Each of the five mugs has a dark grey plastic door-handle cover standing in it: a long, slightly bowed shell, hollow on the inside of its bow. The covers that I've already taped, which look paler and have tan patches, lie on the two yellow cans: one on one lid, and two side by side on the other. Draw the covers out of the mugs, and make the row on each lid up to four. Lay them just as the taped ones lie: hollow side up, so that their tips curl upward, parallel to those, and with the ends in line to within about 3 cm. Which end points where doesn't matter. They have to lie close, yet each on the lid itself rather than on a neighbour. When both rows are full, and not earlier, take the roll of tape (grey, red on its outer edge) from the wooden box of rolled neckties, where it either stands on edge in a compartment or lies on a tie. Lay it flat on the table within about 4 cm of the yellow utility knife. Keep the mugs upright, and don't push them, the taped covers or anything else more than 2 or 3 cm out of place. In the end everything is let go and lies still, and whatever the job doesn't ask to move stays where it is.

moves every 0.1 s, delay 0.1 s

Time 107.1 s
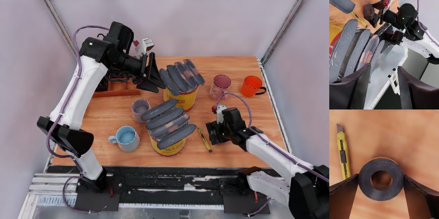C559 R560707336482584551593498536071 L496628348582557502556421476046

R496503509504499502490
R495502508504499501490
R496502507504499501490
R496501507504499501490
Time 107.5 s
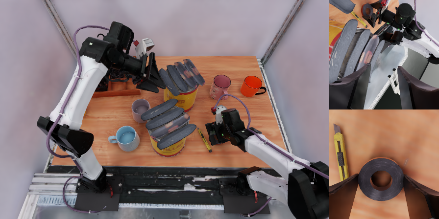C559 R560709337482584552593498536071 L496628348582557502556421476046

R497500507504500501490
R497499507503500501490
R497499505503500501490
R497499505
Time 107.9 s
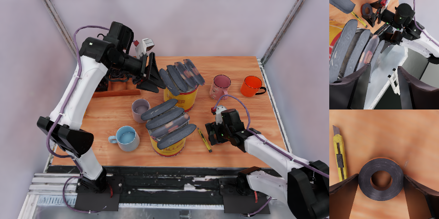C559 R560710337482583553593498536071 L496628348582557502556421476046

R497499504
R497499504
R498499503
R498499502
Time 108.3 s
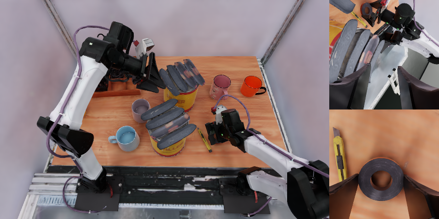C559 R560710338481582554594498535071 L496628348582557502556421476046

R498499501
hold
hold
hold
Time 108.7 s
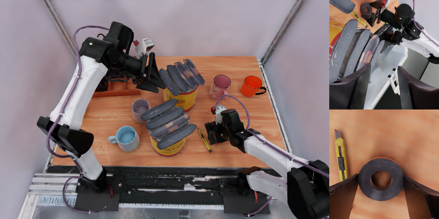C559 R559709338481582555593498536071 L496628348582557502556421476046

hold
R500500500500500500514
R500500500500500500510
R500500501500500500510
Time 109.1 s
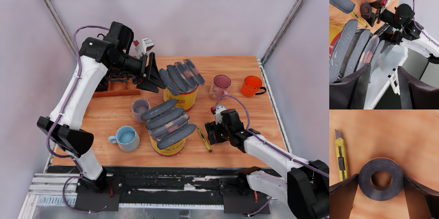C559 R559709338481581555593498536076 L496628348582557502556421476046

R500500500
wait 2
R501490499
R502481497
R502462494
R502444495
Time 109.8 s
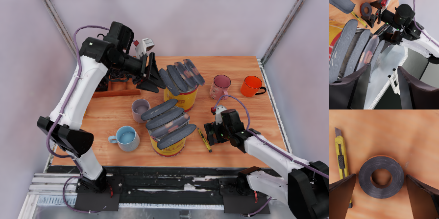C559 R559707337481582554593498536081 L496628348582557502556421476046

R503434493
R505435487
R507461482495500498500
R507483482493500498500
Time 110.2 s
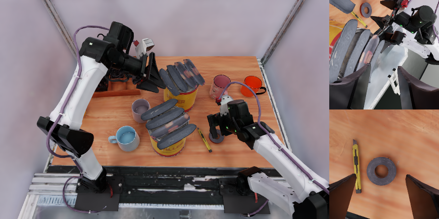C559 R559688339479577560593498536081 L496628348582557502556421476046

R506500484493500498500
R504502488494500498500
R502499493497500499500
R502497496
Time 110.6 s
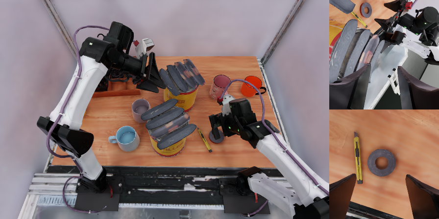C559 R560687336481581556593498536081 L496628348582557502556421476046

R501496498
R500495500
R499495501
R499497501
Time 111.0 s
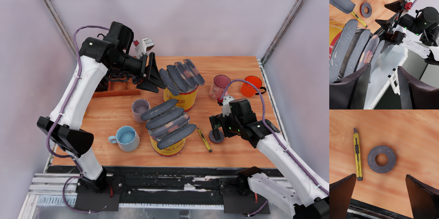C559 R560686335481582554593498536081 L496628348582557502556421476046

R500498501
hold
R500498501
hold
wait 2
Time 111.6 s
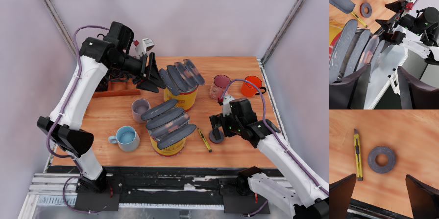C559 R560686335481582555593498536081 L496628348582557502556421476046

hold
hold
hold
hold
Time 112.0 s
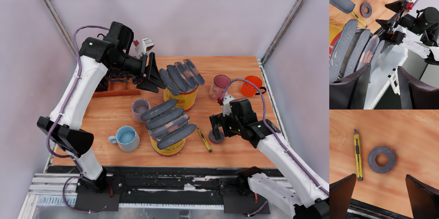C559 R560686335481582555593498536081 L496628348582557502556421476046

hold
hold
hold
hold
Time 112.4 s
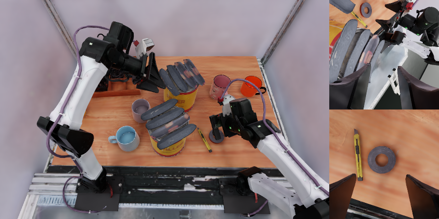C559 R560686335481582555593498536081 L496628348582557502556421476046

hold
hold
hold
hold
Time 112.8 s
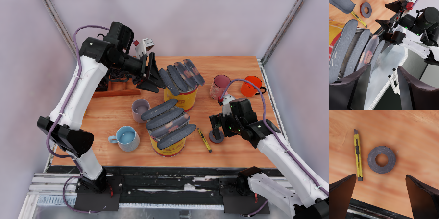C559 R560686335481582555593498536081 L496628348582557502556421476046

done
